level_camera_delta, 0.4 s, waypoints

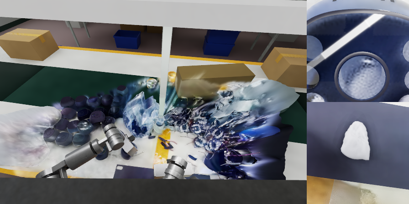R 77 708 159, 0 99 10, 100 0 5, 65. L -139 760 316, 15 98 14, 69 0 -72, 77. Base. Camera 808, 0 75 66, 100 0 0

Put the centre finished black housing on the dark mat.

R500500500500500501501 L501454470500526499494 B500500500
